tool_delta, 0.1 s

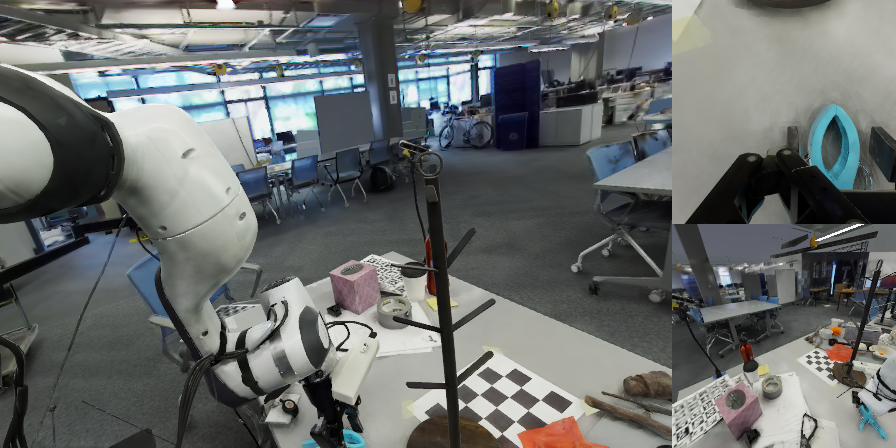R -63 590 473, 23 97 -12, -43 0 -90, 55. Camera 609, -5 31 95, 99 16 0

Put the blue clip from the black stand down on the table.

R500501486500500500511
